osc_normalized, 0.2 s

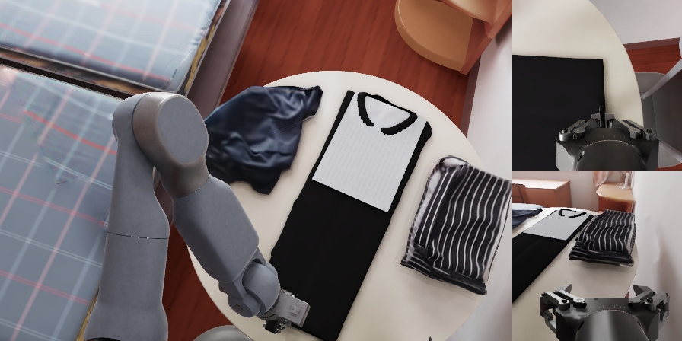R 299 -329 110, 78 22 -58, 27 -96 0, 103. L 198 3 21, 0 -31 -95, -100 1 0, 9. Camera 93 42 1187, 33 15 -93, 42 -91 0

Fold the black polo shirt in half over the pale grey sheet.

[0.000, 0.000, 0.000, 0.000, 0.000, 0.000, -1.00, -0.003, 0.000, -0.002, 0.000, 0.000, 0.000, 1.00]
